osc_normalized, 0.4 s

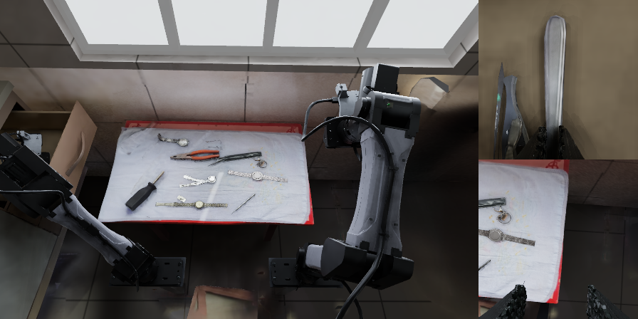R 272 -270 314, 44 2 -90, 3 -100 0, 43. L 351 680 43, 46 51 -72, 30 -86 -41, 11. Camera -117 -25 856, 51 -1 -86, 0 -100 1

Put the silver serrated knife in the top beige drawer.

[0.000, 0.000, 0.000, 0.000, 0.000, 0.000, 0.07, -0.004, 0.002, -0.002, -0.007, 0.000, -0.001, 0.44]
